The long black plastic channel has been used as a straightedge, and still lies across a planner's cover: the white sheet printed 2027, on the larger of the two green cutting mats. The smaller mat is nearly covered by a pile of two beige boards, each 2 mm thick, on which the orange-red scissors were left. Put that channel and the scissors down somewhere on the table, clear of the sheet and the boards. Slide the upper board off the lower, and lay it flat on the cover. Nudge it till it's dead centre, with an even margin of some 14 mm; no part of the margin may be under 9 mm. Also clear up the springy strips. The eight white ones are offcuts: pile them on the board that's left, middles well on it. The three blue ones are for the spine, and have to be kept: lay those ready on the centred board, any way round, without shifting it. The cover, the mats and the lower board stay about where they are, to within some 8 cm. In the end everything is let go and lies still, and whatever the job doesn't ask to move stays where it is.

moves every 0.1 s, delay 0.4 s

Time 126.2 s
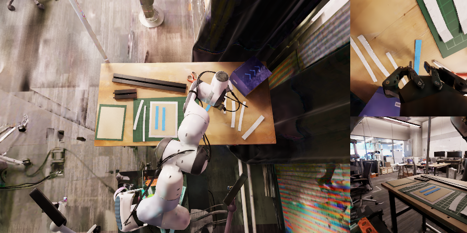C576 R562822356501600499414502551040e507715258

hold
hold
hold
hold
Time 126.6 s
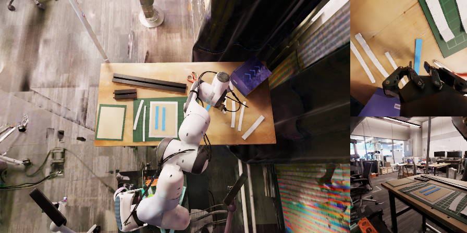C576 R563823357500600500414500551040e508716259

hold
R500506499
R500513499
R500516499
R501517499
R502515501
R502512502
R502510503
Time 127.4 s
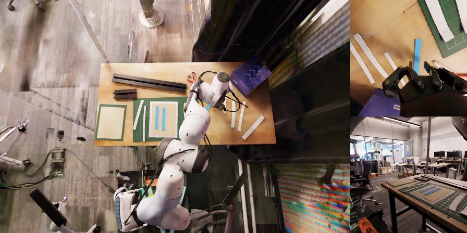C576 R562824357499600499414500551040e508716259

R502509504
R502508504
R502508503
R502507503502500499460
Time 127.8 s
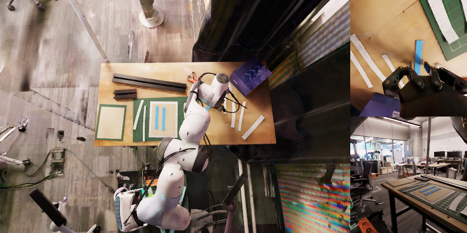C576 R562828356499600498414500551040e508718260

R502507503502500499460
R503507502502500499463
R502508502502500499473
R500509502502499499481
